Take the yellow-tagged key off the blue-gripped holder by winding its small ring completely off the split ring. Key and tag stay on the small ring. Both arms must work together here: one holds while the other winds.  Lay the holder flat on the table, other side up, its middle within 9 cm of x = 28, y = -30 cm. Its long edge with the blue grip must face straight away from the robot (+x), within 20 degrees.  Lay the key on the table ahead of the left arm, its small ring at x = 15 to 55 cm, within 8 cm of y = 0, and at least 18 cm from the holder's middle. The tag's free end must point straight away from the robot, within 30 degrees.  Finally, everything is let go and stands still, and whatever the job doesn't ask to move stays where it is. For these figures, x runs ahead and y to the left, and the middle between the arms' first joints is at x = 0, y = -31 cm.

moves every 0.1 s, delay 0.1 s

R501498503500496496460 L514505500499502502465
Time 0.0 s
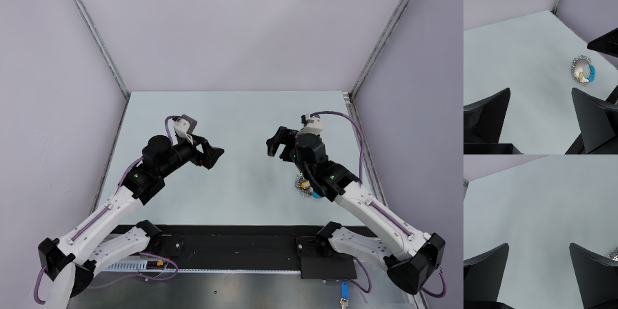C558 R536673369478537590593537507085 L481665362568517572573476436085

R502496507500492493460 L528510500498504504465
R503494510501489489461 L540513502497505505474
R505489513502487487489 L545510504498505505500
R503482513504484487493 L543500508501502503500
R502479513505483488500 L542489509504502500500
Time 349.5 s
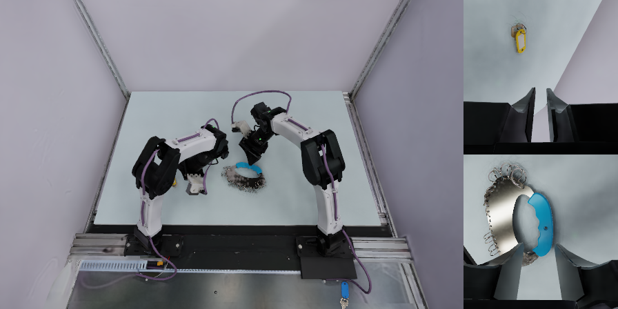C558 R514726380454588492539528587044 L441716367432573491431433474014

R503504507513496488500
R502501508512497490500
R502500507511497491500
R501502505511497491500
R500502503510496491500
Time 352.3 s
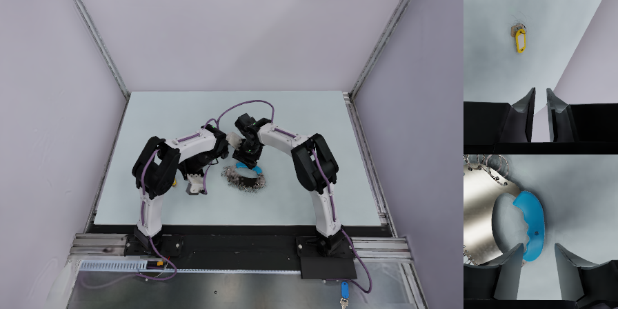C558 R514733381477597508534500594044 L441716367432573491431433474014

R500508496 L488500501499495500500
R500516494 L477500502499491500500
R500519494 L466500502499486500500
R501522494 L462500502500485500500
R500519495 L467499501500486500500
R500517497 L473499501500489499500
R500516497 L478499501500491499500
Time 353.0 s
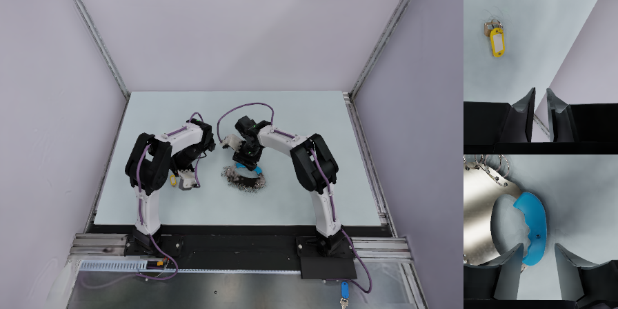C558 R514735380477597508534500594044 L429716368435573479436432463014

R501515496 L486499501500494499500
R502515495 L489499501500495499500
R502515494 L491499501500496499500
R502515494 L491499501500496499500
R502515494 L491499502500496499500
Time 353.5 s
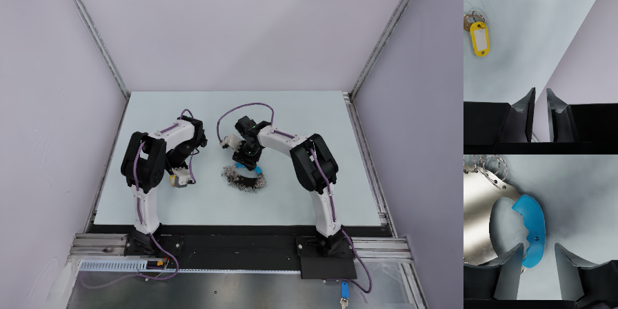C558 R514736381476597509534499594044 L423716368437573473440432458014

R502514495 L491499502500496499500
R501511496 L492499502500496499500
R501509498 L492499502500496499500
R501507499499501500473 L495499503
R501505499499501499473 L498499503
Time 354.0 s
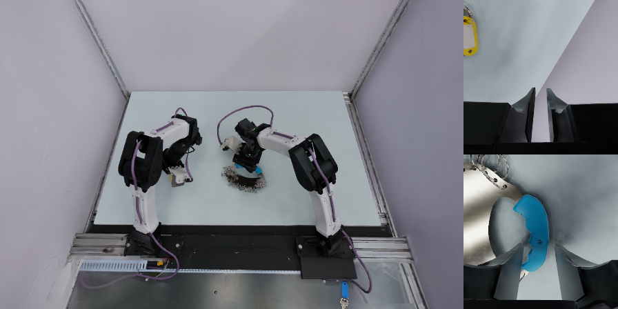C558 R514738379477597508533500594041 L419716368438573470442432455014

R501502499499501500479 L501498503
R501502498499500500490 L502498503
R501502498499500500490 L502499503
R501502498499500500490 L502499503
R501502498 L502499503
